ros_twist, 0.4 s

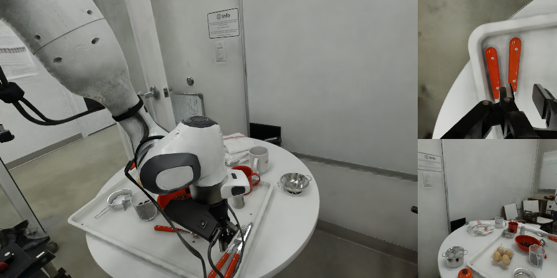R 460 -259 85, -2 0 -100, 9 100 -1, 26. Camera 133 -518 585, 73 53 -43, 53 -84 -13

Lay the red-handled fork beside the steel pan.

twist: {linear: {x: 0.000, y: 0.000, z: -0.001}, angular: {x: 0.00, y: 0.00, z: 0.00}}
gripper: {position: 0.027}
